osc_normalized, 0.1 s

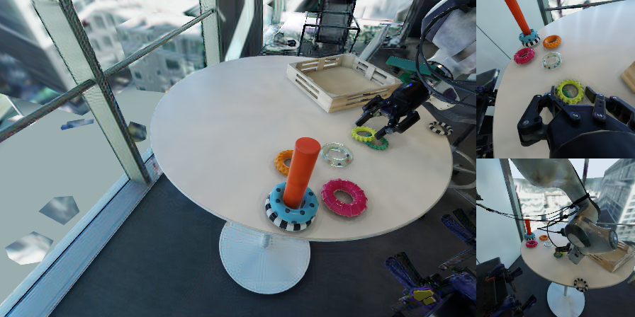R 566 -44 23, 9 78 -62, 94 -26 -20, 77. Camera 291 530 438, 61 -34 -71, -49 -87 0

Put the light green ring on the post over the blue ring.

[0.000, 0.000, 0.000, 0.000, 0.000, 0.000, -0.77]
